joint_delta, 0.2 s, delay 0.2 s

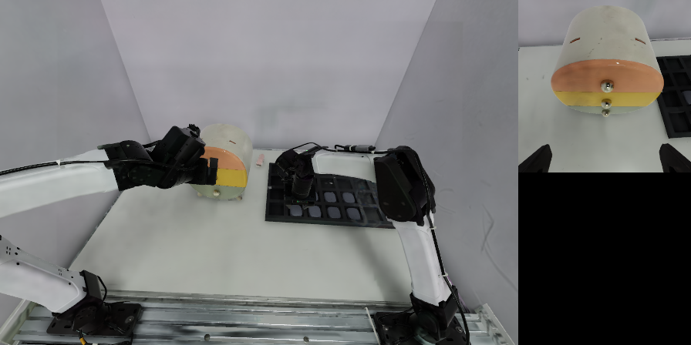R joints 38 127 99 -55 7 40, 367 -132 47, 17 -2 -99, 4 100 -1, 48. L joints -51 79 70 -38 -36 -31, 308 178 265, 82 -7 -57, -9 -100 -1, 95. Camera -174 2 672, 75 1 -66, 2 -100 2

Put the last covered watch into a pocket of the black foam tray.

R497447589357500497548 L500500500500500500501
